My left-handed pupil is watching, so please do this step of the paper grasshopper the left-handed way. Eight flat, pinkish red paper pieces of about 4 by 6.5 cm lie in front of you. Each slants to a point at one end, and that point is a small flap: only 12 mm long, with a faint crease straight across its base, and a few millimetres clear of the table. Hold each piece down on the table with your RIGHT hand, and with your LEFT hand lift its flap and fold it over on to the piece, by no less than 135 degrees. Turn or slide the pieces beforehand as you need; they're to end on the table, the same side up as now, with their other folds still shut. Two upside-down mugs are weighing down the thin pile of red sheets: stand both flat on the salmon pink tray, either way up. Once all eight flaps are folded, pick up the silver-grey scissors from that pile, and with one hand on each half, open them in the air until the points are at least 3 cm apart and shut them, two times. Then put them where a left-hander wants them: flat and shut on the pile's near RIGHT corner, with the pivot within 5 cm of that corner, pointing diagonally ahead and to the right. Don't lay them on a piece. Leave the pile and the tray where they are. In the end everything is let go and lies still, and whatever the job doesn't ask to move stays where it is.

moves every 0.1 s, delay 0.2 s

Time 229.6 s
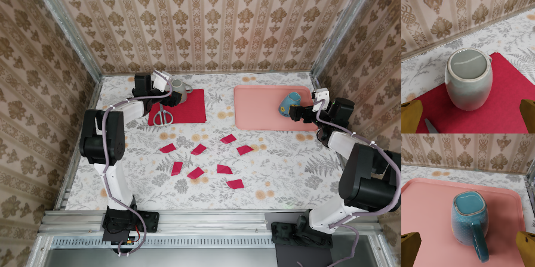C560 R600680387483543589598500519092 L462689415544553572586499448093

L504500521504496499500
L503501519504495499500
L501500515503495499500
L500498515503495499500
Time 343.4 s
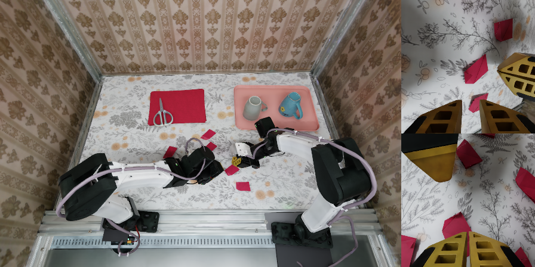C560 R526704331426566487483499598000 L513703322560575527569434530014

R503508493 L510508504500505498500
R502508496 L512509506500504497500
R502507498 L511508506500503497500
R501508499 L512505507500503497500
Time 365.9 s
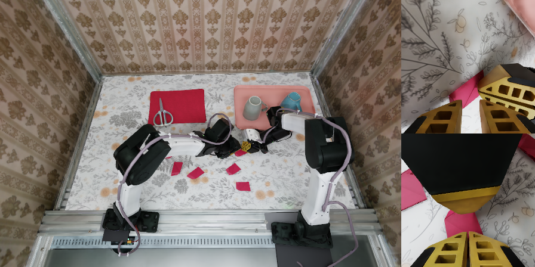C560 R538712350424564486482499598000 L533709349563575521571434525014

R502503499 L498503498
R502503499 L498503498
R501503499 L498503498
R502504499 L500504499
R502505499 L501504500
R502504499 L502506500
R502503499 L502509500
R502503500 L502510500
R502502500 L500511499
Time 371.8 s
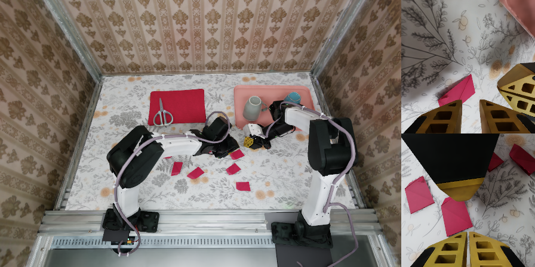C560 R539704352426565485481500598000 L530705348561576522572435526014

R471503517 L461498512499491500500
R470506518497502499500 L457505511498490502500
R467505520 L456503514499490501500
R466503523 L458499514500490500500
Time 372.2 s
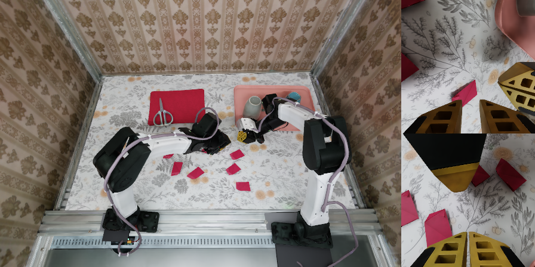C560 R532702357426565486480499598000 L520701352560575527569434531014

R468503524 L461499513500491499500
R468504524 L460499513500492499500
R467505524 L460500514501492499500
R469506522 L463500511501493499500
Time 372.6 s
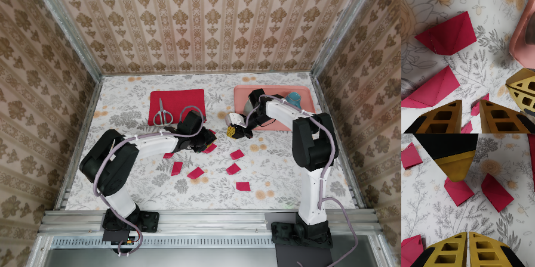C560 R521702362426565485480499598000 L506702356556576533565435540014

R469506521 L470504509501493499500
R472507519 L478507506501494499500
R475506519 L482509505500494499500
R479507514498502498500 L484507504500495499500
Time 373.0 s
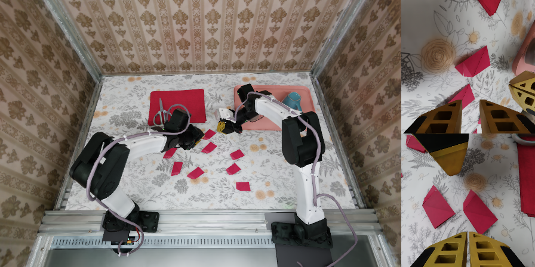C560 R511701369425565486480499598000 L495703360553576538561435545014

R487511507497501498500 L491508506501496499500
R493514502497501498500 L498509506501497499500
R497516499497501497500 L501511505
R498516499497501498500 L501515504
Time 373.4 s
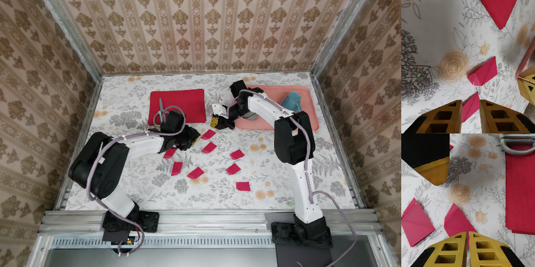C560 R505702373425564487481497598000 L491704361552576540559435547014

R498515499497501498500 L500518501498498501500
R498517499498501498500 L500519501497498501500
R498518499498501498500 L501518502497498501500
R498520499498501498500 L502519503497498501500
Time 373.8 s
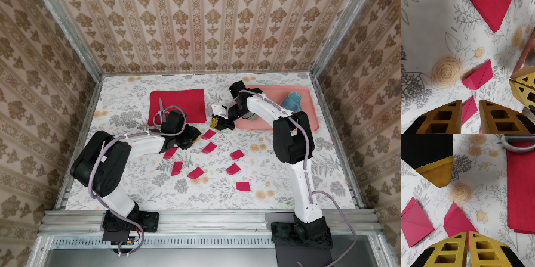C560 R505703373425565486481499598000 L492705363553574542559433545014

R498520498498501498500 L502516503497498501500
R498519498497500498500 L501512503498498501500
R498517498497500498500 L501508503
R498515498498500498500 L501507503
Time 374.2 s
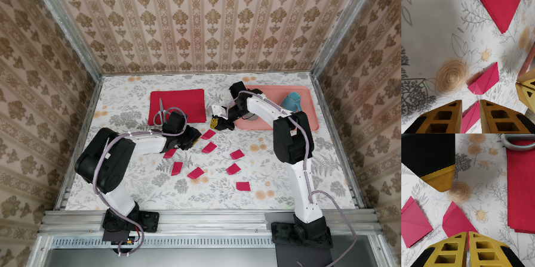C560 R505704373425564487481498598000 L492708363552575541559434546014

R498511500 L501507503
R498509500 L501507503
R498510499 L501506503
R498508499 L501503503
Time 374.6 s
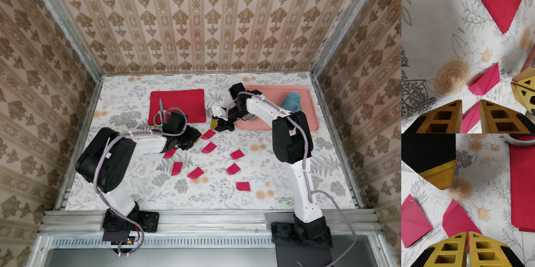C560 R505706373425565486481500598000 L492708363552575541559434547014

R498505499 L501499503
L501498502
hold
hold
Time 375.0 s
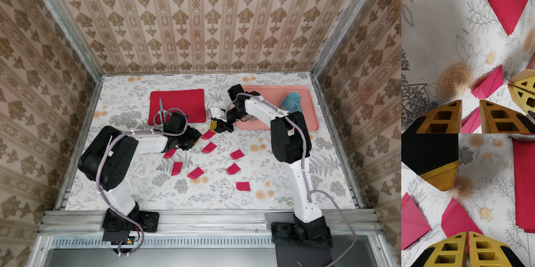C560 R505708373426566485481500598000 L493710364552576540559435548014

hold
hold
hold
hold
hold
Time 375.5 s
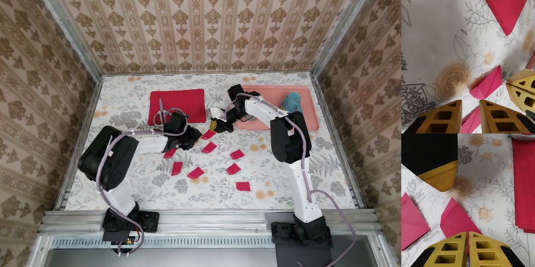C560 R505708373426566485481501598000 L493709364551576541558434548014

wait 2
R498503500 L501504501
R495507499 L502508502
R496509499 L503509502
R496510499 L503509502
R497508500 L502504502
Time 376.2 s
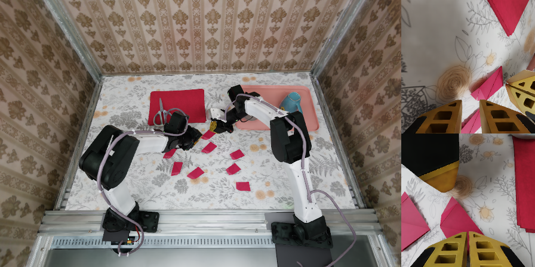C560 R504709372426566485481501598000 L493711364551576540559435548014

R498508501 L502501503
R499506501 L501500502
R499506500
R499505500 L502502503
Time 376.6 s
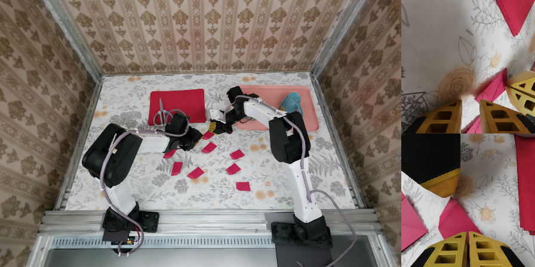C560 R504710372426565486481500598000 L493712364551576540559435548014

R499504500 L504502505
R499505499 L506502506
R499506499 L506502505
R500508499 L505502503
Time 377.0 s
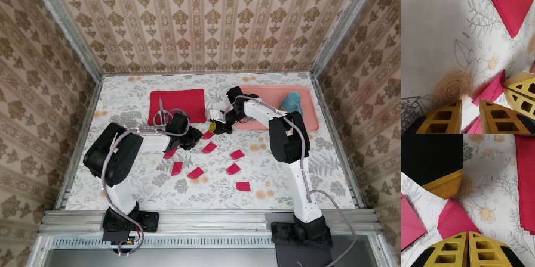C560 R504711373426565486481500598000 L494712366551576541559435548014

R500510498 L504502503
R500509498 L503498502
R501509497 L503496500
R502509496 L504494499
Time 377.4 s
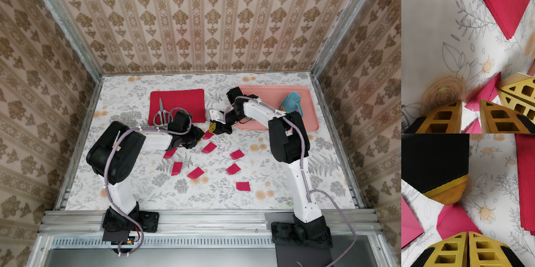C560 R503711373425565486481499598000 L496712367551576541559434548014

R502508495497500498500 L505492498
R502507496497500498500 L506491498
R502505496497500498500 L508491499
R501505497 L507491499
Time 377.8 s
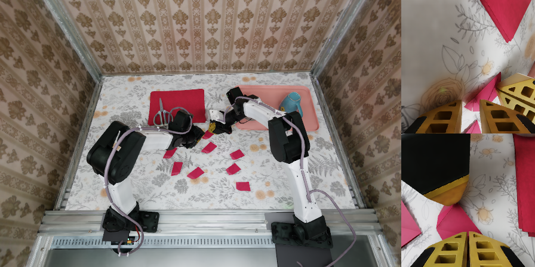C560 R503711373425565487481498598000 L495712367549576542559435549014

R501505497 L507491499
R501505497 L507491499501502497500
R501505497 L507491499501502497500
R501505497 L507491499501502497500
